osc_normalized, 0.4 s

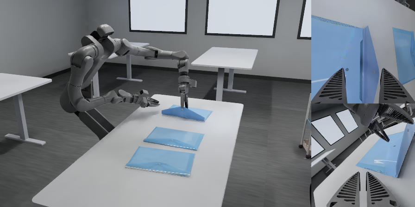R 266 337 62, 59 73 -34, 54 -68 -50, 18. L 494 297 73, 17 -45 -88, -8 -89 44, 102. Camera 982 -1666 838, -32 88 -34, 94 34 0

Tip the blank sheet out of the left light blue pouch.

[0.002, -0.094, 0.074, 0.141, 0.098, -0.119, 0.00, -0.019, -0.017, -0.013, -0.003, 0.007, -0.014, 0.72]
